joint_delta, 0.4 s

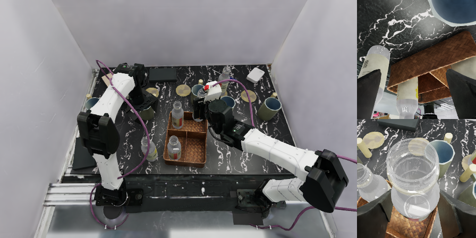R joints 46 79 53 9 26 9, 350 -45 218, 91 31 -27, 32 -95 0, 59. L joints -14 112 106 -85 -1 -63, 332 199 144, -2 0 -100, 76 -65 -2, 90. Camera -98 44 853, 50 1 -86, 1 -100 -1

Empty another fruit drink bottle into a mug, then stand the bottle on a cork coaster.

R467451582378549514459 L500500500500500500501
